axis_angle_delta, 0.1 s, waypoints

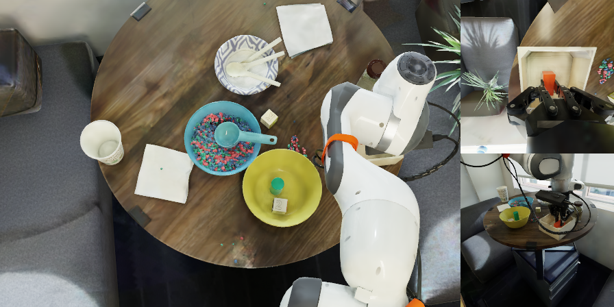R 643 -272 33, -1 0 -100, 0 100 0, 29. Camera 299 90 1255, 25 -3 -97, -11 -99 0

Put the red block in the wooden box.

position: 0.2 0.2 0.3; rotation: -0.16 -0.56 0.81 0.4; gripper: 4.1
